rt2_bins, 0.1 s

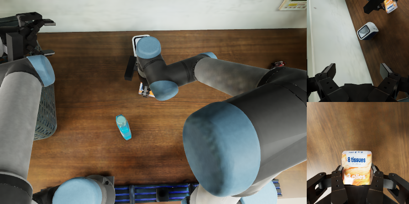R 416 44 56, -1 0 -100, 97 -24 -1, 45. L 465 341 337, 55 -58 -60, -56 27 -78, 85. Camera 19 57 894, 37 -4 -93, -4 -100 2

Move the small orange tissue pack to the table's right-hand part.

0 128 128 129 128 128 128 240 128 128 128 128 128 128 0
